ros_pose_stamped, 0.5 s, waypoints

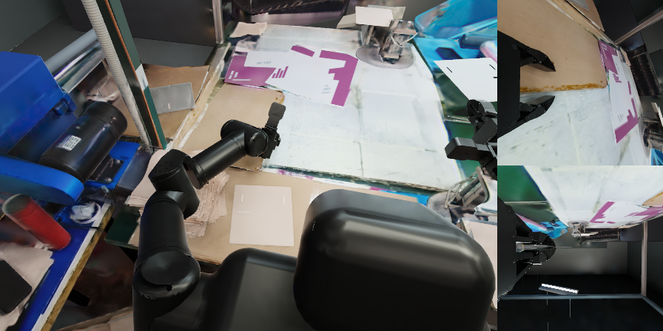R 656 -371 308, 99 13 0, 0 0 100, 2. L 703 198 16, 75 10 -66, -7 -97 -23, 59. Camera -64 100 802, 61 13 -78, 21 -98 0
right_pose: {position: {x: 0.6564, y: -0.3711, z: 0.3078}, orientation: {x: 0.466, y: 0.532, z: 0.531, w: 0.466}}
right_gripper: {position: 0.0019}
left_pose: {position: {x: 0.7029, y: 0.1979, z: 0.0158}, orientation: {x: -0.907, y: 0.078, z: -0.404, w: 0.091}}
left_gripper: {position: 0.0594}

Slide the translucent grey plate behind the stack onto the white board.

right_gripper: {position: 0.0000}
left_pose: {position: {x: 0.7029, y: 0.2113, z: 0.0175}, orientation: {x: -0.908, y: 0.079, z: -0.402, w: 0.091}}
left_gripper: {position: 0.0605}
